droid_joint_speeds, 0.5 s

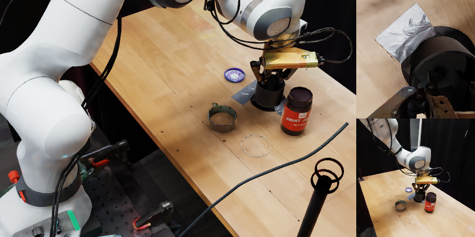R joints 13 41 -5 -97 5 139 -59, 668 109 51, 0 0 -100, -90 44 0, 26. Camera -93 -676 973, 35 61 -71, 87 -49 1

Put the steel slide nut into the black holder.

[0.12, -0.36, -0.08, -0.19, -0.09, -0.30, 0.28, 0.69]
